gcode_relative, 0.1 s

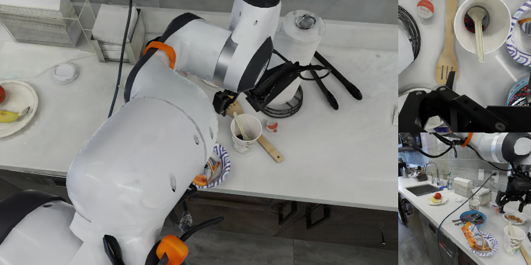R 605 -287 187, 2 2 -100, -69 72 0, 88. Camera 167 -207 873, 46 2 -89, 2 -100 -1

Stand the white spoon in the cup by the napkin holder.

G91 G1 X0.0 Y0.0 Z0.0 A0.0 B-0.1 C0.2 S88.2
